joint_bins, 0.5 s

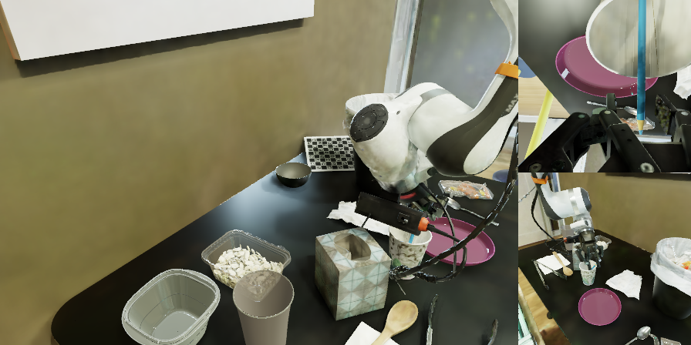R joints -40 21 40 -141 -66 120 148, 397 -114 140, -16 -61 -78, 99 -12 -10, 40. Camera 204 600 595, 63 -63 -46, -72 -69 -5

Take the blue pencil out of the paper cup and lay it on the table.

129 128 128 128 128 128 128 121
